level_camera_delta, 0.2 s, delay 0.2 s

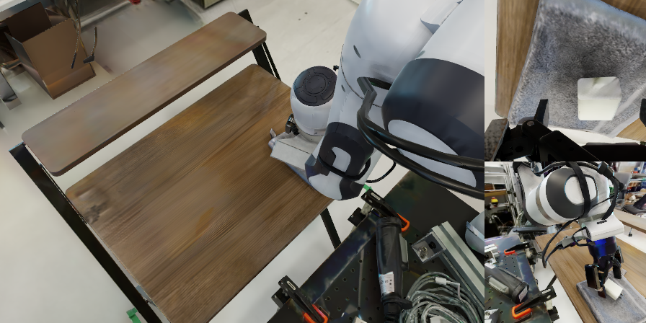R 182 760 574, 21 91 36, -88 1 47, 89. Camera 810, 0 82 57, 100 0 0

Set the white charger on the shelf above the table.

R497503500499500502499
